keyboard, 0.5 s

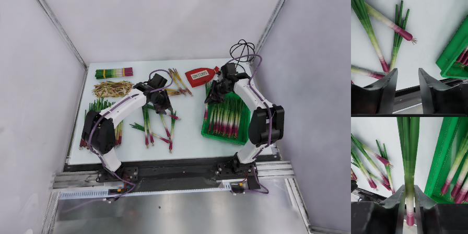R 165 824 514, -44 86 25, 86 49 -15, 13. L -46 830 463, 32 91 28, 90 -38 21, 34. Camera 963, -1 89 45, 100 1 0

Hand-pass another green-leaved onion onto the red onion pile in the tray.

R> d43 f24 w6 k5 e3 l18 x2 L> a18 f36 w2 k4 q4 j13 x1
